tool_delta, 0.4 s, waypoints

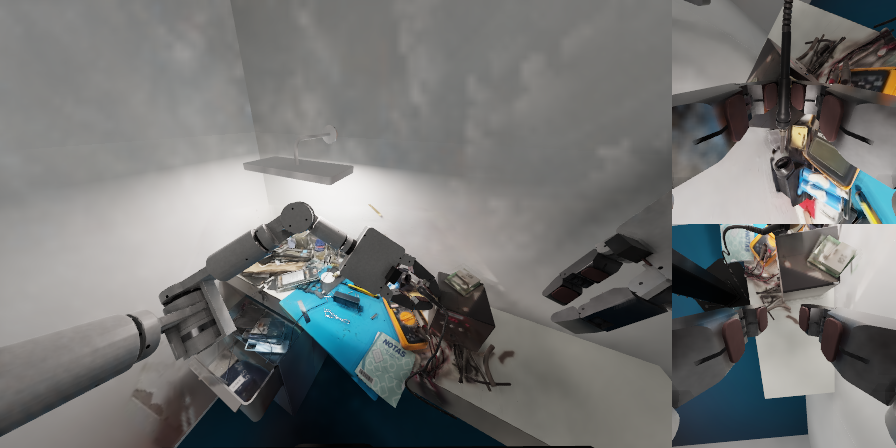R 453 335 243, -20 97 14, 59 0 81, 59. L 283 461 370, 84 51 -17, -53 76 -37, 25. Base. Camera 580, 0 50 87, 100 0 0

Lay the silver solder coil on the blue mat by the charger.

R500500500500500500499 L495503502500500500499
